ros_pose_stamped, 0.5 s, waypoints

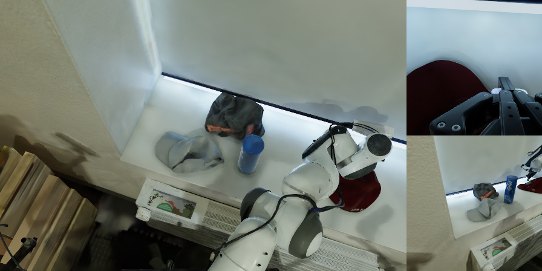R 588 -645 65, 29 -32 -90, -36 -91 21, 0. Camera 49 4 1311, 45 -1 -89, 0 -100 1
pose: {position: {x: 0.5882, y: -0.6448, z: 0.0652}, orientation: {x: 0.961, y: -0.160, z: 0.176, w: 0.138}}
gripper: {position: 0.0005}

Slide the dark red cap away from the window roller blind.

pose: {position: {x: 0.6009, y: -0.6523, z: 0.0206}, orientation: {x: 0.957, y: -0.168, z: 0.189, w: 0.143}}
gripper: {position: 0.0000}
